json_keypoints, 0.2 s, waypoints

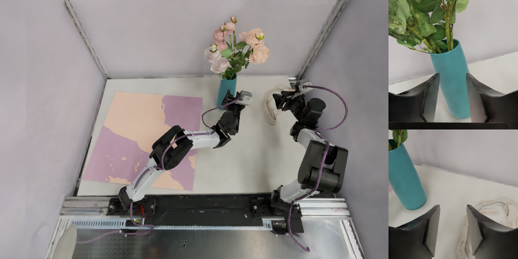R 447 -339 222, 93 36 -1, 36 -93 0, 40. L 454 -135 221, 96 -15 23, -10 -97 -22, 39. Camera -180 22 962, 51 2 -86, 1 -100 -2
{"right": {"points": [334.6, -382.3, 222.8, 435.9, -311.5, 221.8, 457.3, -367.3, 221.6]}, "left": {"points": [338.7, -116.5, 193.6, 450.9, -163.8, 215.0, 457.0, -106.2, 227.9]}}

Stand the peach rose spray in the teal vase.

{"right": {"points": [334.5, -382.1, 223.9, 436.0, -311.4, 222.7, 457.3, -367.4, 222.3]}, "left": {"points": [309.0, -104.9, 223.3, 420.3, -148.7, 254.8, 425.0, -89.8, 263.5]}}
